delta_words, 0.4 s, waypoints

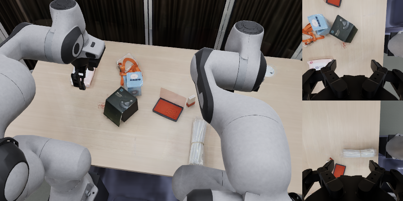R 245 810 513, 1 100 -3, -20 -3 -98, 85. L -245 813 612, -1 100 -2, -21 -2 -98, 85. Camera 1106, -1 85 53, 100 1 0

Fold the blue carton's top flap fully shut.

R left 32 away 30 ccw 2 tipleft 5 L right 13 down 12 away 15 tipnear 1 cw 1 tipright 2 close 44
